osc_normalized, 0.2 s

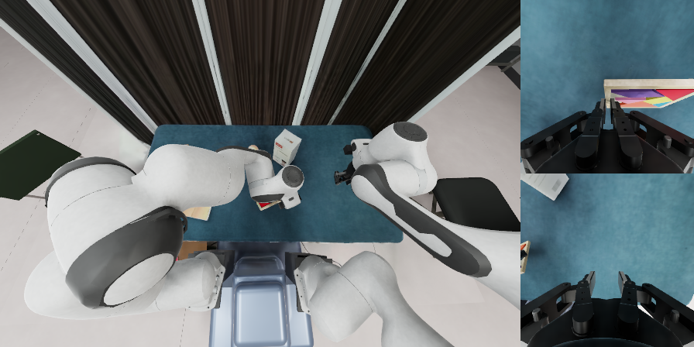R 358 -336 244, 0 0 -100, 6 -100 0, 36. L 349 -79 99, 15 4 -99, -44 90 -3, 7. Camera 104 2 879, 40 1 -92, 3 -100 0

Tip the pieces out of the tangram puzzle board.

[0.000, 0.000, 0.000, 0.000, 0.000, 0.000, 0.14, -0.082, 0.052, 0.025, -0.097, 0.199, 0.047, 1.00]
